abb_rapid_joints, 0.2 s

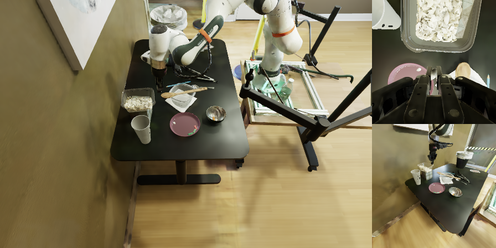R joints 23 29 -1 -97 -2 132 7, 651 258 245, 9 2 -100, 26 -97 1, 11. Camera 464 1075 1037, 3 -60 -80, -100 -5 0
MoveAbsJ [22.5,29.2,-0.7,-96.8,-2.1,131.9,7.5], vmax, fine, tool0;
g_MoveTo 11.2;

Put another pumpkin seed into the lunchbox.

MoveAbsJ [21.7,35.3,-1.1,-86.3,0.3,129.4,9.9], vmax, fine, tool0;
g_MoveTo 0.4;
